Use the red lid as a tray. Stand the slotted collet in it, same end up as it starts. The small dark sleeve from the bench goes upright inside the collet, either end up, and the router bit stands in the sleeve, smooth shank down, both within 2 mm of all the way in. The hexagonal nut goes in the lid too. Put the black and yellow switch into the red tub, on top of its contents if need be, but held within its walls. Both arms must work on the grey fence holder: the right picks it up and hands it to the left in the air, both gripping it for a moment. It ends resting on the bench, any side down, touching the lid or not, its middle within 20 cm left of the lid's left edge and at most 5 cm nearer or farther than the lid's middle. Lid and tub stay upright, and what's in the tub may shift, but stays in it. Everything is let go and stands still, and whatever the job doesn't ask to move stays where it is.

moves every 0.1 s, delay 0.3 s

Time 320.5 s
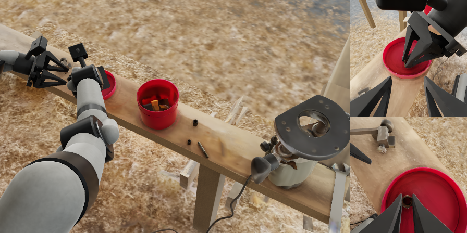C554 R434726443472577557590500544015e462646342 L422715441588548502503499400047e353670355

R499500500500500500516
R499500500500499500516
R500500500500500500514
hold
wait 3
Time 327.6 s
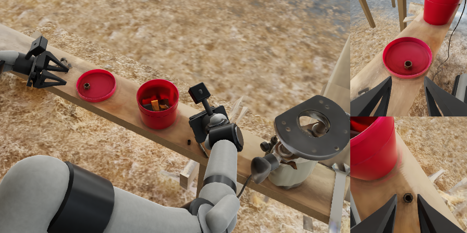C554 R514723408463572560585500552030e509647303 L422715441588548502503499400047e353670355

R498504501
R499504501
R499504502
R499503501500500500470
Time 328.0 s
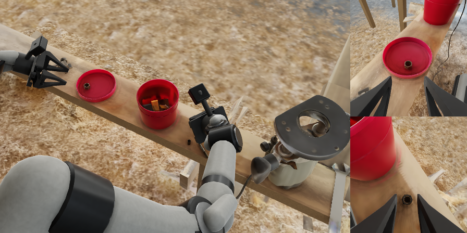C554 R514725409464572560585500552030e508648304 L422715441588548502503499400047e353670355

R499501500500500500470
R500499500500500500485
R500499500500500500487
R500500500500500500487
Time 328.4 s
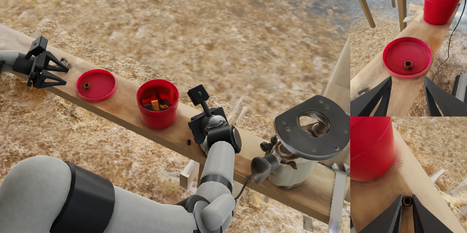C554 R514727409464571560585500552014e507649305 L422715441588548502503499400047e353670355

R500500500500500500487
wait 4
R500486501
R499472502
R495454509501499500490
R495446513500498499490
R487446520500498498490
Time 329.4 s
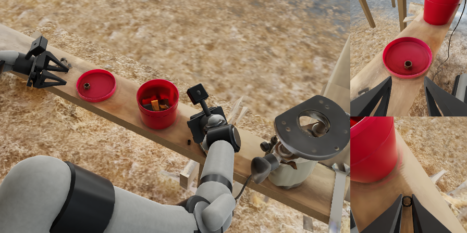C554 R512724409462571559585501553013e508647304 L422715441588548502503499400047e353670355

R478449523501498499490
R472465521501498500490
R471479519500498499490
R469487518
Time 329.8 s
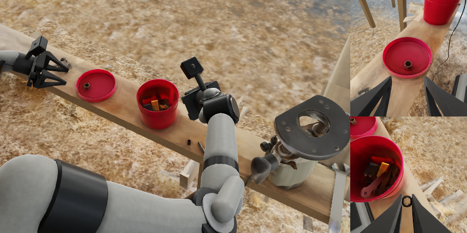C554 R508705415461571558583501555013e511640304 L422715441588548502503499400047e353670355

R466493517501498500490
R466496518
R464501517500498500490
R475501512
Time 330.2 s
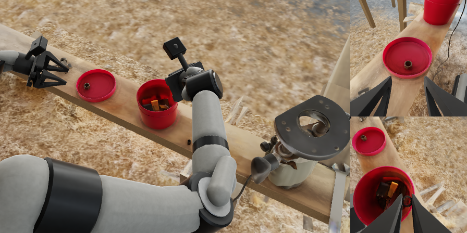C554 R497697422460572557582501557013e509637309 L422715441588548502503499400047e353670355

R478504511
R477509511500500498490
R470514512499498499490
R473508510
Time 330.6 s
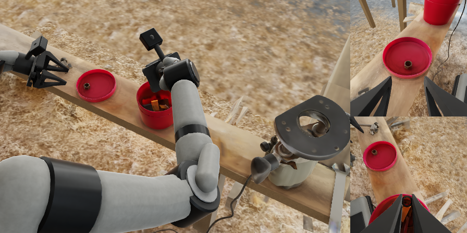C554 R483696428456570556580501560013e505639315 L422715441588548502503499400047e353670355

R476510509
R474514510500499499490
R468519510
R473511508
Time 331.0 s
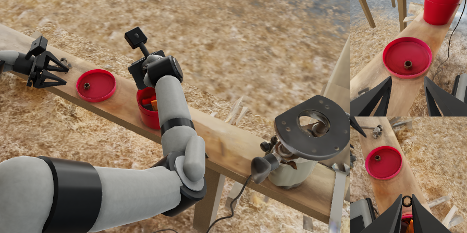C554 R474699432456571555579501562013e500641321 L422715441588548502503499400047e353670355

R476510508501499500490
R476516509501499499490
R469520510500498500490
R473511507
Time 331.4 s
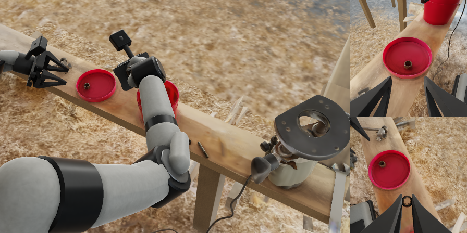C554 R463705435455571554578501563013e494644325 L422715441588548502503499400047e353670355

R475511508
R477517508500499499490
R474520507
R476514507501499500490e479507509
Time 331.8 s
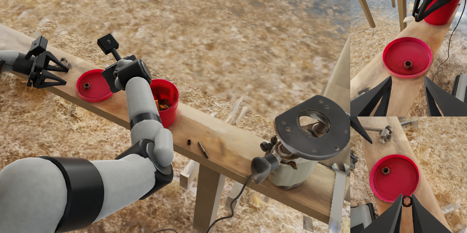C554 R454711438454571553576501565013e487647330 L422715441588548502503499400047e353670355

R487505506
R492508503
R496511502
R494512501
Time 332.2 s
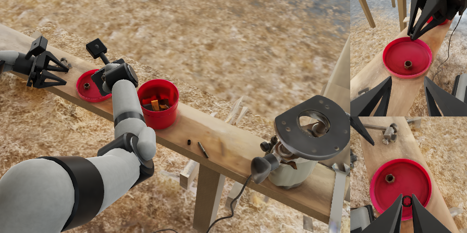C554 R446718441454572552575500566013e479649334 L422715441588548502503499400047e353670355

R493509502
R495506503
R496505502
R496505501
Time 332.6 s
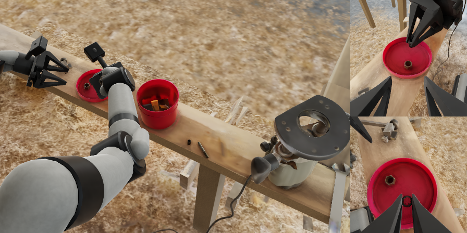C554 R444722441454572552575500566013e476649335 L422715441588548502503499400047e353670355

R496505501
R496505501
R496505501
R496503500
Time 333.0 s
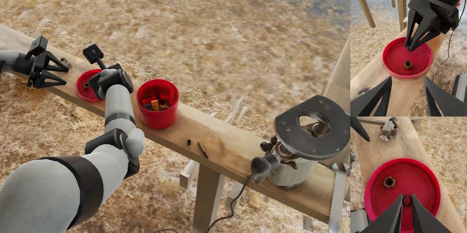C554 R443724442455572553576500565013e473649337 L422715441588548502503499400047e353670355

R497501500
hold
hold
hold
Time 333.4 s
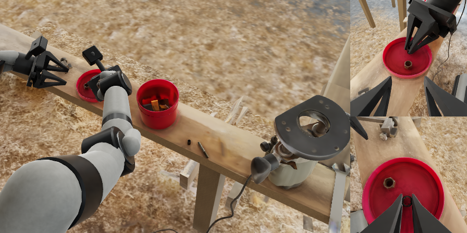C554 R442725442455572553576500565013e471649338 L422715441588548502503499400047e353670355

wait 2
R500501500
hold
R500501499500499500518
R500501499500499500518
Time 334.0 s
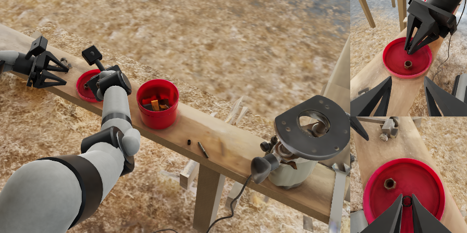C554 R442725442454571553576500565013e471649338 L422715441588548502503499400047e353670355

R500501500500500500515
hold
hold
hold
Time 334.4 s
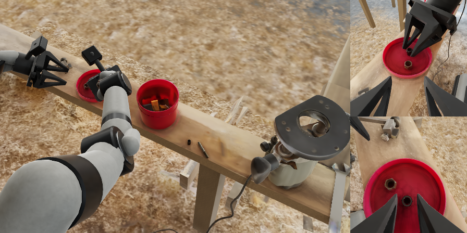C554 R442726442454571553575500566029e471649338 L422715441588548502503499400047e353670355

hold
R501498500
R501496499
R503493498
R505491498
R509489497
R509485498
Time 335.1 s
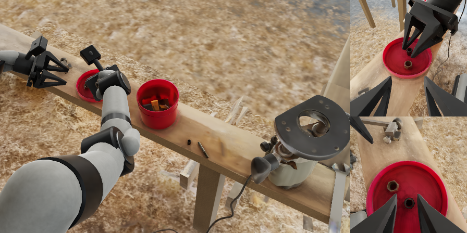C554 R440724442452571552575501567030e472649337 L422715441588548502503499400047e353670355

R515480493
R523478488500503499500
R532482482499505498500
R535486479499506498500
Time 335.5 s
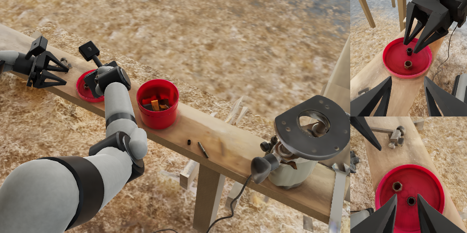C554 R440719441452570552574501567030e477650334 L422715441588548502503499400047e353670355

R534486478499505499500
R525492484499503499500
R525492484499503498500
R526489480499504499500
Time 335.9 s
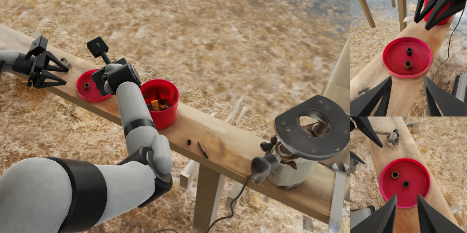C554 R450710435454570555578501563030e488650326 L422715441588548502503499400047e353670355

R531486478500505499500
R526494484499504498500
R526494484499504499500
R527489480499505500500
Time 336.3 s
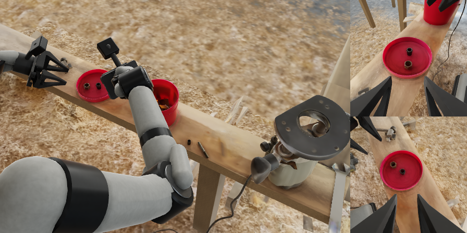C554 R458705428456570556580501560030e497649319 L422715441588548502503499400047e353670355

R533487477499505499500
R527496482498504499500
R525498482499504499500e512498480
R527494479500504500500
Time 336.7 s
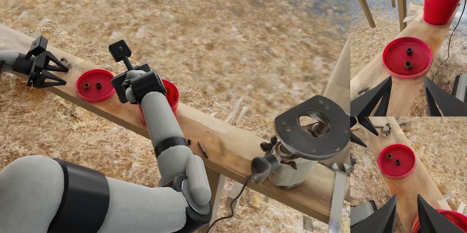C554 R467700422459570559582501557030e504647311 L422715441588548502503499400047e353670355

R531496474499505500500
R526501480498504499500
R524504481499504499500
R525503479500504500500
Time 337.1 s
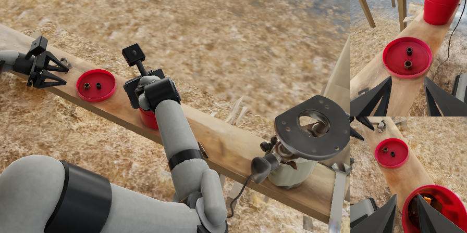C554 R476697415462570560585500553030e509645303 L422715441588548502503499400047e353670355

R531505475499505500500
R526507481498504499500
R521509483499503500500
R522511483501503501500
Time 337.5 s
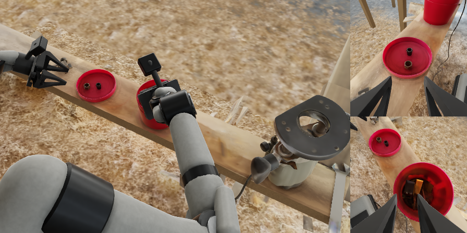C554 R486698407465571562587500549030e513642295 L422715441588548502503499400047e353670355

R528517478500505500500
R521514482498504500500
R518516484498503501500
R521517486500503501500
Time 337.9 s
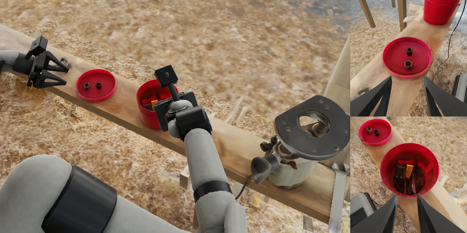C554 R496701401469570564589499545030e515641288 L422715441588548502503499400047e353670355

R523521484499504500500
R519521484498504500500
R511510491
R509509495
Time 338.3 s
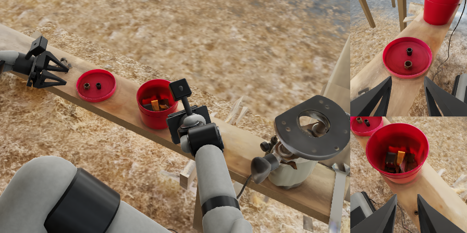C554 R503707396471570565591500541030e516641283 L422715441588548502503499400047e353670355

R508511496
R506513496
R503510497
R501506499500501500500
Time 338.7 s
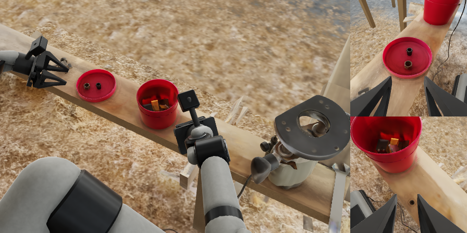C554 R508712393473571565592500538030e516642281 L422715441588548502503499400047e353670355

R501505500
R501505499
R502505499
R503505499
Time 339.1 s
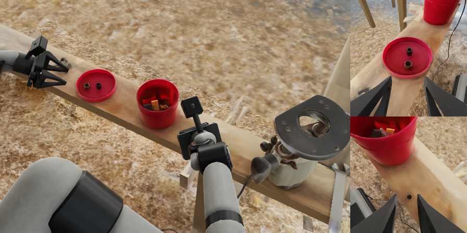C554 R509716392473571565593500538030e515643281 L422715441588548502503499400047e353670355

R503504500
R501502500
hold
hold
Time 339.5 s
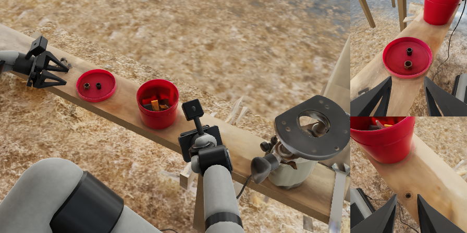C554 R510718391474572565593500537030e515644281 L422715441588548502503499400047e353670355

hold
R499505502
R499509504
R497511503
R497507502
R498505502
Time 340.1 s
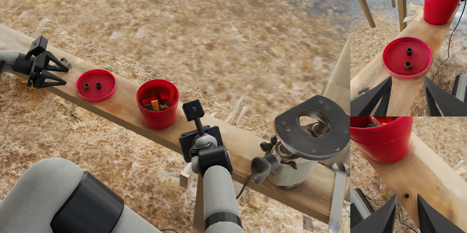C554 R511720392475571565593499537030e514645282 L422715441588548502503499400047e353670355

R499505502
R499506502
R499506502
R499505501
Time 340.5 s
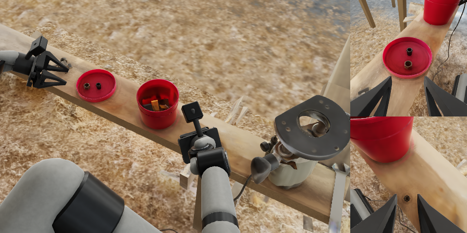C554 R510722393475571565593500537030e513647283 L422715441588548502503499400047e353670355

R498504501
R499503501
R499502501500500500470
R500501500500500500470
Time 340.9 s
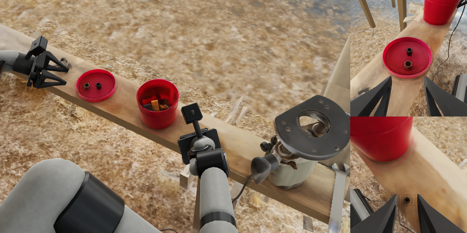C554 R510725393474571565593500537030e513649284 L422715441588548502503499400047e353670355

R500500500500500500484
R500501500500500500492
R501501500500500500492
R500500500500500500492
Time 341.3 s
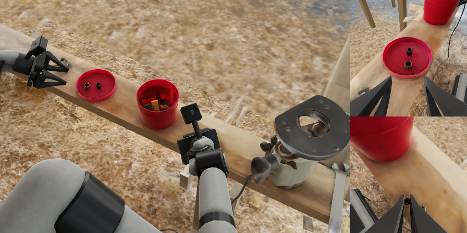C554 R509725394474571565593500537008e512649285 L422715441588548502503499400047e353670355

R500501499
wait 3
R498488499
R497476499
R491460504500498500492
R490450509500496499492
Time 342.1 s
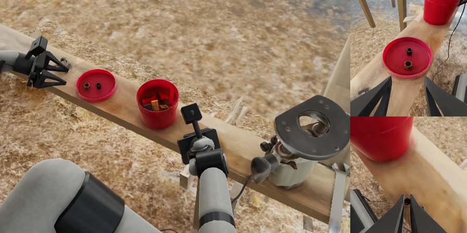C554 R509725394474571565593500537008e513649284 L422715441588548502503499400047e353670355

R480449516501495499492
R474453518500495499492
R471467519500495500492
R471474522501495500492
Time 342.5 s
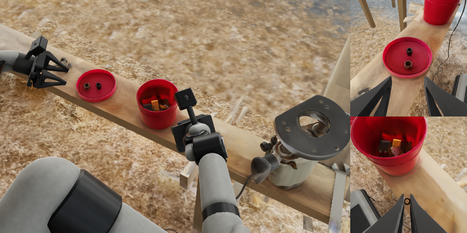C554 R504710396471571564591501541008e515643284 L422715441588548502503499400047e353670355

R470480520501496500492
R469485521500496500492
R469488524501496500493
R469491525501496500492
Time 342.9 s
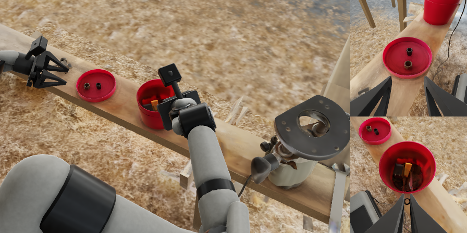C554 R494699403467572561588501547008e515640290 L422715441588548502503499400047e353670355

R471497523500496499492
R470500524500496499492
R469501524501496500492
R469504523501495500492
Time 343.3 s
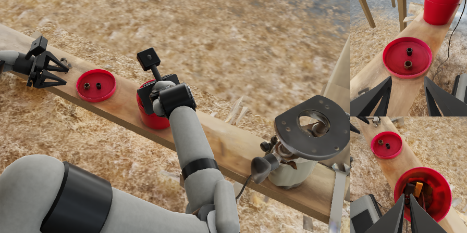C554 R482695411463571560586501552008e512642299 L422715441588548502503499400047e353670355

R469507522500495500492
R469507523500495500492
R468507524501495500492
R468509523501495500492
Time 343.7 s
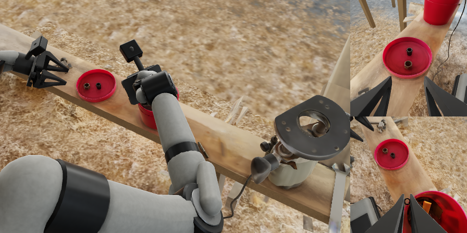C554 R472698420461572558583501556008e506645309 L422715441588548502503499400047e353670355

R469511522501495500492
R470512521501495500492
R472512520501496500492
R474512517501496501492
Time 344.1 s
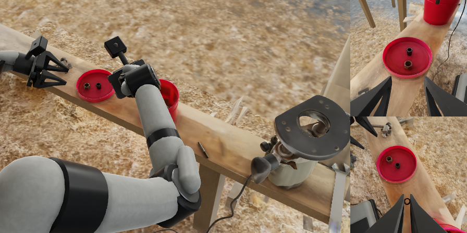C554 R461704428458572555580501560008e498648319 L422715441588548502503499400047e353670355

R479508513501496501492
R485509509
R489509508
R490508506
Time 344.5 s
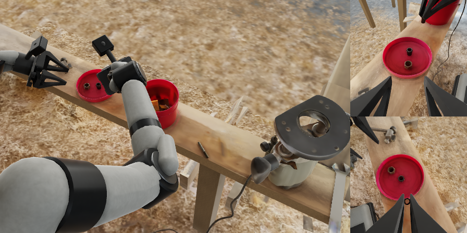C554 R452710435455571554577500564008e489649327 L422715441588548502503499400047e353670355

R491505505
R493503505
R494503505
R495502504
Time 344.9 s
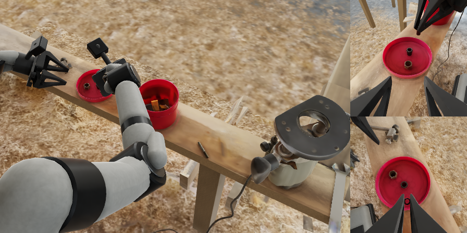C554 R448714437454572553576500565008e484650330 L422715441588548502503499400047e353670355

R495502503
R495502504
R496502504
R496500503
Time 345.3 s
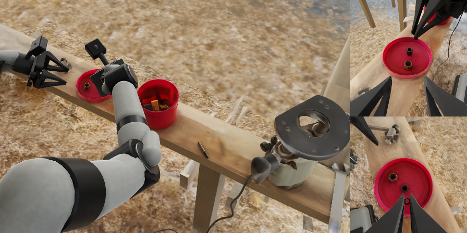C554 R446716439454572553576500565008e482650331 L422715441588548502503499400047e353670355

R497498502
R498498501
R499498501
R499498501
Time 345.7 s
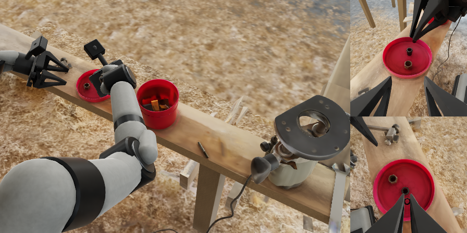C554 R445717440454571553576500566008e480650333 L422715441588548502503499400047e353670355

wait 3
R498500502
R496502504
R495502504
R495502503
R496502502
R496503502
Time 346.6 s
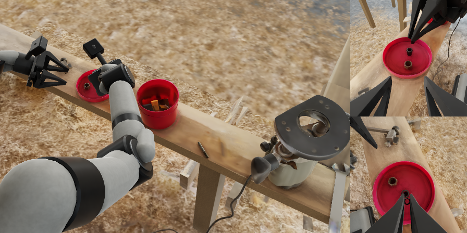C554 R444717441454571553576500565008e479650333 L422715441588548502503499400047e353670355

R497503502
R497502501
R498501500
hold
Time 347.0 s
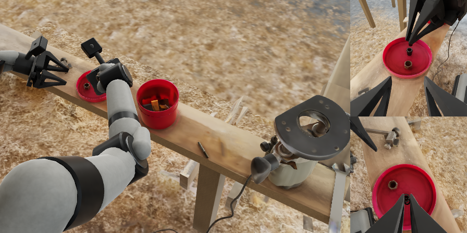C554 R443718442454571553576500565008e477649335 L422715441588548502503499400047e353670355

hold
hold
hold
hold
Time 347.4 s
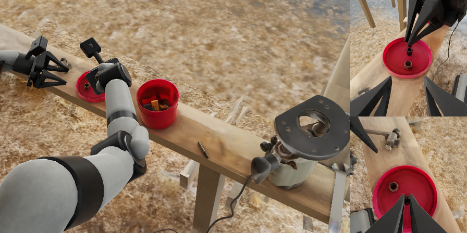C554 R442718442454571553575500566008e476649335 L422715441588548502503499400047e353670355

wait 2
R499502501
R498503501
R497503501
R497503501
R498503501
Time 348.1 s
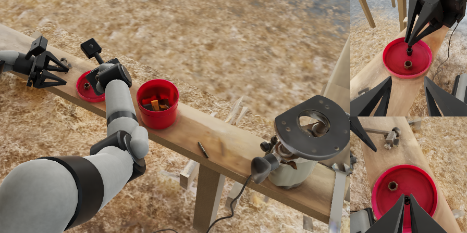C554 R442719442454571553576500566008e476649335 L422715441588548502503499400047e353670355

R499503500
R499503500
R500503500
hold
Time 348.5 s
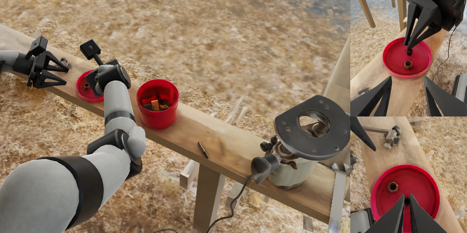C554 R442720442454571553575500566008e474649336 L422715441588548502503499400047e353670355

hold
hold
hold
R499501501
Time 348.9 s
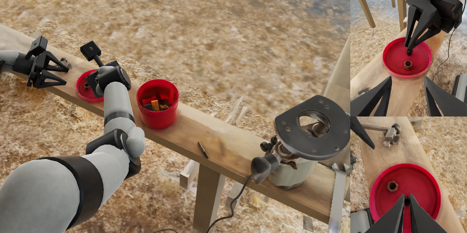C554 R442721442454571553575500566008e474649336 L422715441588548502503499400047e353670355

R499502501
R499501500500499500519
R500500499500499500519
R501500500500500500515
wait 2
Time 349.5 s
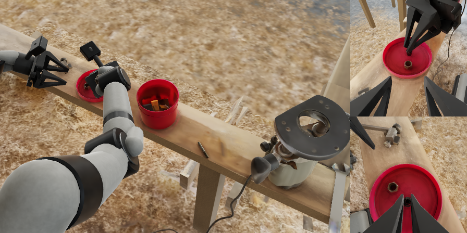C554 R441722442453571553575500566017e473649337 L422715441588548502503499400047e353670355

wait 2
R501498500
R502496499
R502493498
R503491498
R506488497
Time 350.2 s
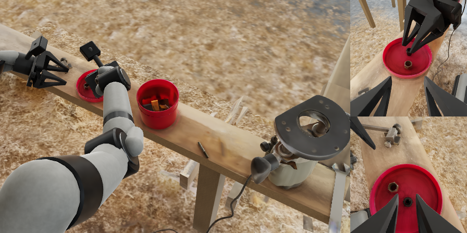C554 R441721443453571553575500566025e474649337 L422715441588548502503499400047e353670355

R506485497
R512484493499502499500
R518484488499503498500
R527487482499505498500
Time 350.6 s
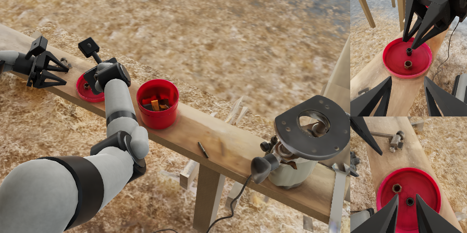C554 R441716442452570552574502567025e477649335 L422715441588548502503499400047e353670355

R532489479498506498500
R533491477498506498500
R532491477498506498500
R531491476498505498500
